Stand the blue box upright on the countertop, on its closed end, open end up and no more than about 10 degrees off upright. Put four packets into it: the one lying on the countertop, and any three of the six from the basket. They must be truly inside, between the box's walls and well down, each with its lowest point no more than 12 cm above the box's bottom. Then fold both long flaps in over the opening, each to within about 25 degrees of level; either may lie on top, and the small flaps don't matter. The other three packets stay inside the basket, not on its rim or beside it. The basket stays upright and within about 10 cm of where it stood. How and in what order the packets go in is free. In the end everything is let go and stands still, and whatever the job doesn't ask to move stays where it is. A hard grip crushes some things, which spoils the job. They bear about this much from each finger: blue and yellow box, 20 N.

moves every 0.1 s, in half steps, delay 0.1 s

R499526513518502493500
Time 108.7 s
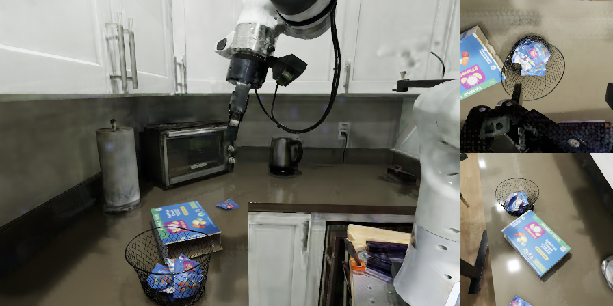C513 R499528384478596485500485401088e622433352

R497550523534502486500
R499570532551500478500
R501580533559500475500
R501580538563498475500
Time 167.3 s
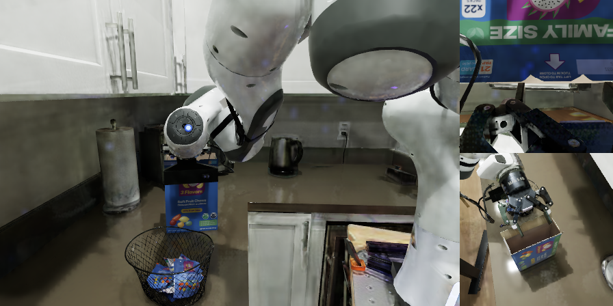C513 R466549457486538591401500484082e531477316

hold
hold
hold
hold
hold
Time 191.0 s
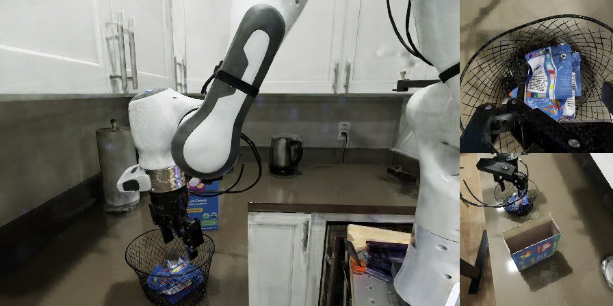C513 R473592384510598518575505434080e548443360

R489552515
R488536512
R488528512
R490526513
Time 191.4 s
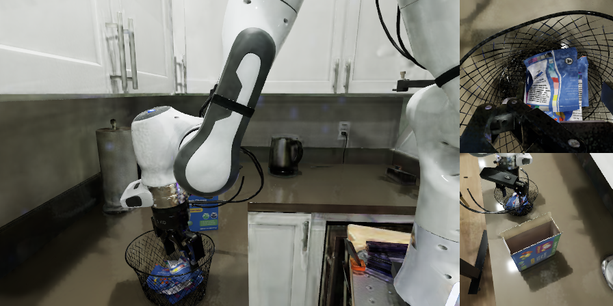C513 R473598385510598518575504433080e544447361

R492530514
R492534514
R493536512
R493536512
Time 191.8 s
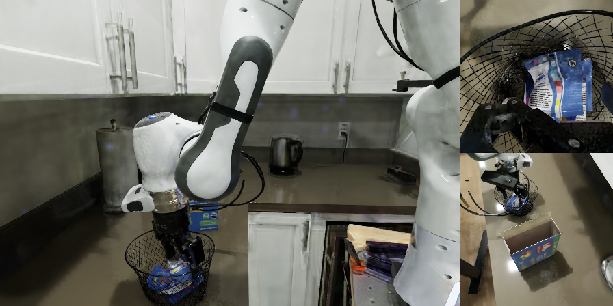C513 R473601386510598518574504433080e542448361

R493536512
R493530512
R493524512
R491518511
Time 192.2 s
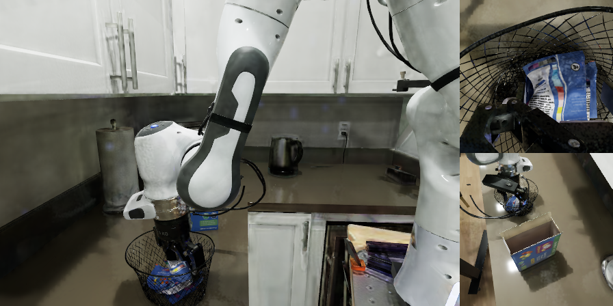C513 R473605386510598518574504433080e540450362

R491514511
R492512509
R492510509
R492508508
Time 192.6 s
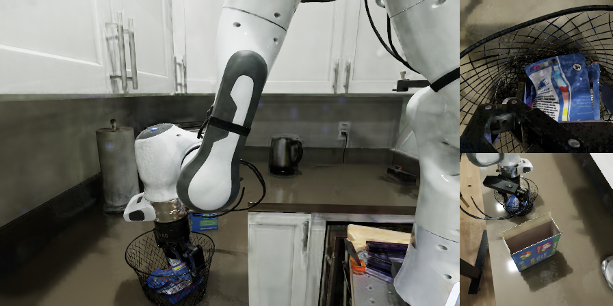C513 R473606387510598518574504433080e539451362

R492508508
R495508507
R498506504
hold
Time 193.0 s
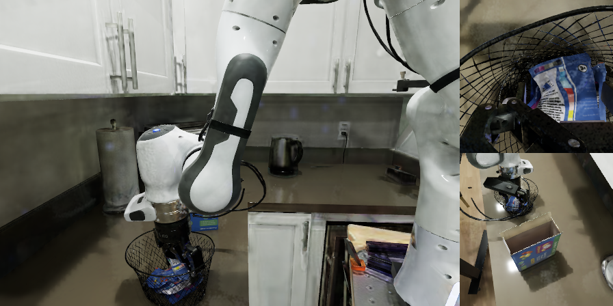C513 R472607388508598518574507433080e538452362

hold
R499498497
R499496497
R501496498
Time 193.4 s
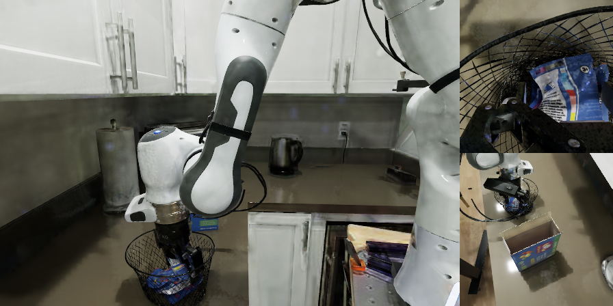C513 R472607388508598518573507433080e538452362

hold
hold
hold
hold
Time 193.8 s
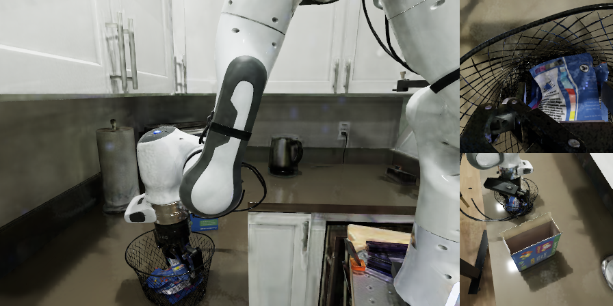C513 R472607388508598519574507433080e538452362

hold
R501498498500500500460
R501498498500500500460
R501498498500500500460
R501498498500500500460
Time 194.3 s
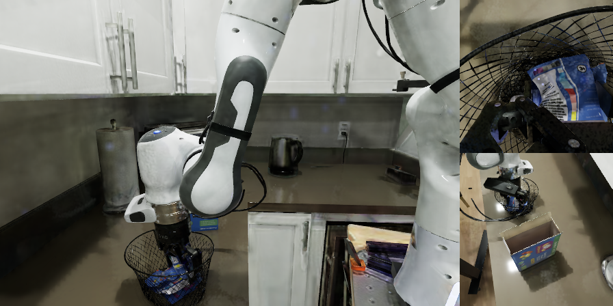C513 R472607388508598519574507433063e538452362

R503500499501500498460
R503500499501500498460
R503500499501500498460
hold
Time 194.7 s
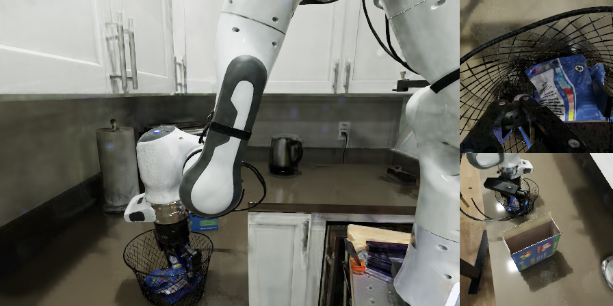C513 R472607388508598519574507433063e538452361

hold
hold
hold
hold
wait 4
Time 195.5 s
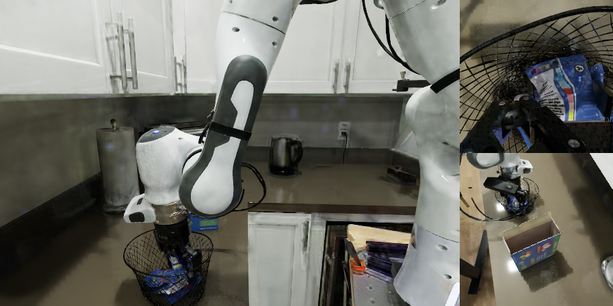C513 R472607387508598519574507433063e538452361

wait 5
R500484500
R499468497
R497442497
R495420491
R495396487
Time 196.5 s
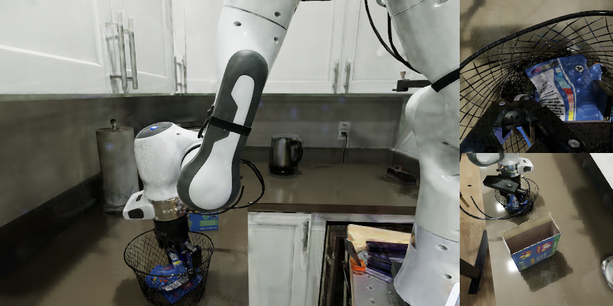C513 R472602388509598520573507432062e541449361

R497380481
R500372480496500505490
R503368482495504507490
R510380511497526518490
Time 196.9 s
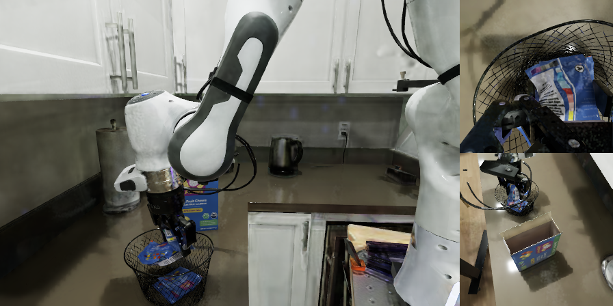C513 R469585388509597522572509431062e550442360

R514394539497546527490
R520416565500564535490
R524430582500572539490
R518438590503576543490
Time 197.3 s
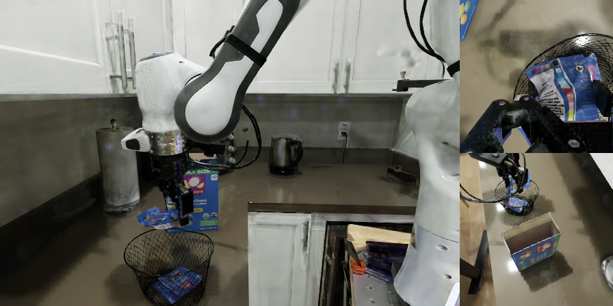C513 R471570397502597522549518415062e562436361

R514438595504576545490
R505430596504576545490
R500422596506574546490
R489412596506574546490
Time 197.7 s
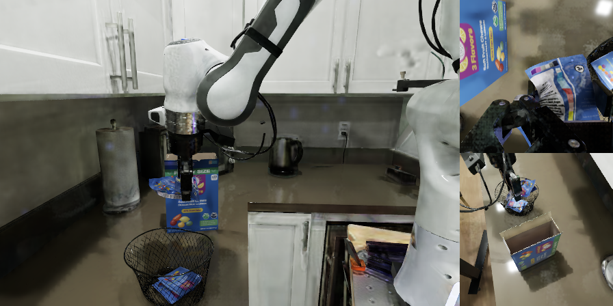C513 R472561413493596528507528404062e570433362

R482404597506574546490
R474402596504574545490
R465400601505576544490
R459408604505576544490
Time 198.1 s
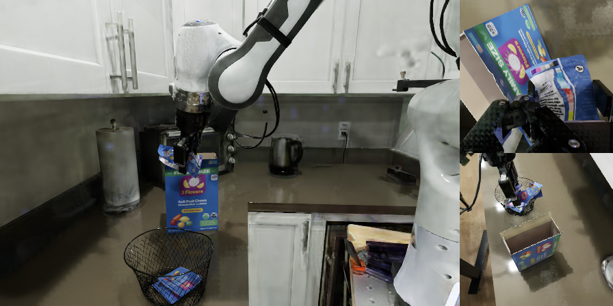C513 R470547427485592536464529411062e575431364

R460418609506576542490
R462438614505576539490
R463454621505576539490
R464490619505568535490
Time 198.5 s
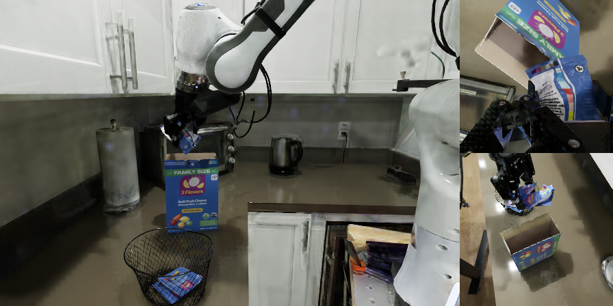C513 R467535443482588544427518434062e575432365

R465518616504562530490
R470528581503540519490
R470526550503520512490
R469516526503506508490
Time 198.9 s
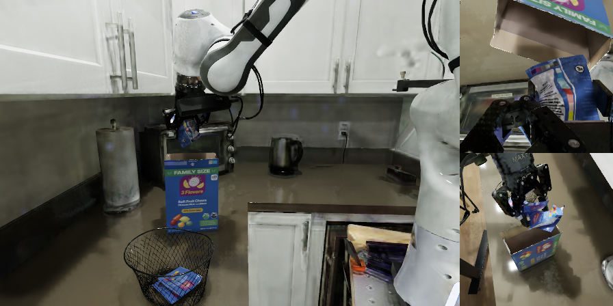C513 R466536455486585550410510457062e569434367

R474506515502500505490
R477502512502498505490
R480502511502496505490
R483504508
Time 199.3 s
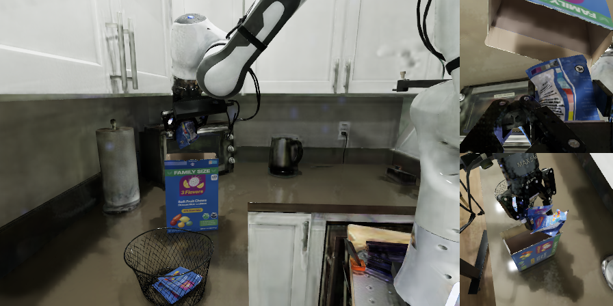C513 R464536456484585551410509458062e566435368

R491506507
R494504504
R496502500
hold
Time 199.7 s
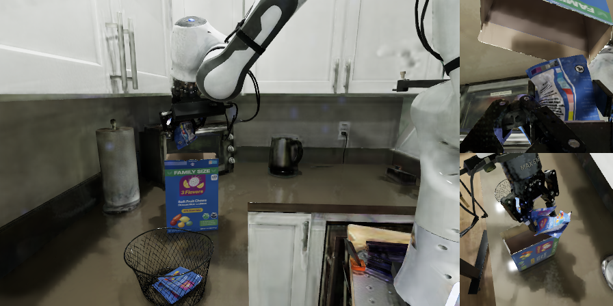C513 R463537457483584551410508457062e565435368

hold
hold
hold
hold
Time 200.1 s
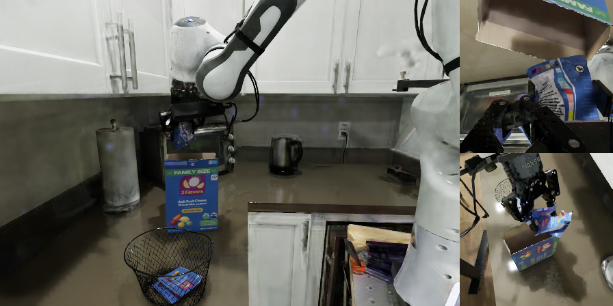C513 R462537457483584551410508457062e565435368

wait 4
R507494475498490499490
R510492452498480499490
R515492424496466498490
R524494404493456497490
R530500395492448494490
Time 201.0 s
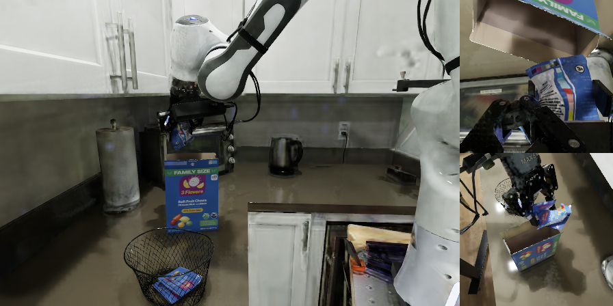C513 R461537451478584549416509446062e568434367

R533504392490444493490
R533510397488442493490
R532512401488442493490
R529516408488442493490
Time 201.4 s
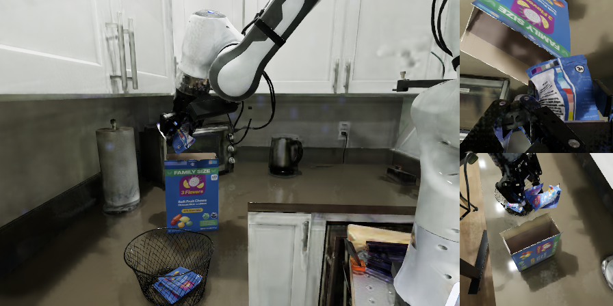C513 R463537439470587540432510427062e575432366

R526518409489442491490
R523522412489442491490
R520524413490442489490
R520526417491442490490
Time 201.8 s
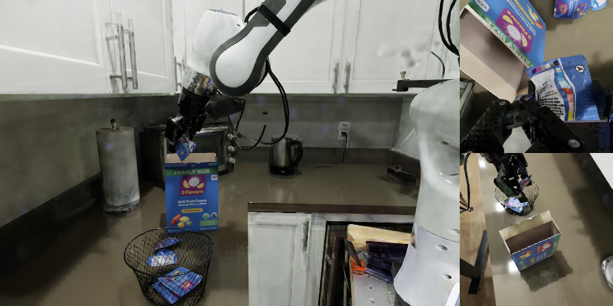C513 R465540428466590526456510411062e580430364

R522528423492442488490
R524530423492442488490
R524530423493442486490
R522532423493442486490
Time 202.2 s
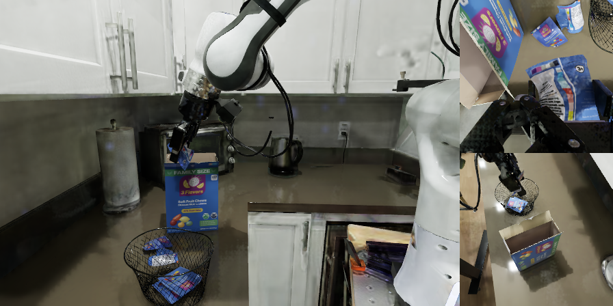C513 R466545417466593514488510401062e581430363

R522532424493442486490
R519536425495442487490
R518538427495442487490
R517544429497442486490
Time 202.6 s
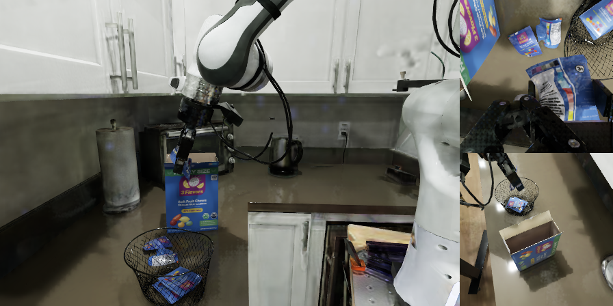C513 R468549408469595505514510401062e580430363

R514550432499444487490
R511560435499444487490
R511566435501444487490
R507576438501444487490
